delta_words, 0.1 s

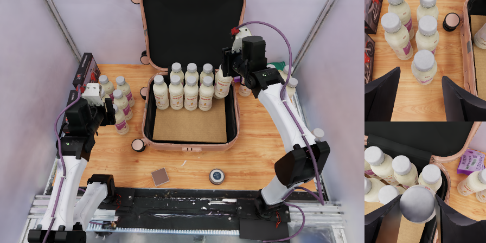R 163 630 627, -26 43 87, 96 0 29, 40. L -302 714 484, 3 39 92, 100 1 -4, 57. Camera 961, -1 86 51, 100 2 0

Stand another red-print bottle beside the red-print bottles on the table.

R right 37 up 76 away 1 tipaway 6 cw 5 tipleft 1 close 16 L right 0 close 1
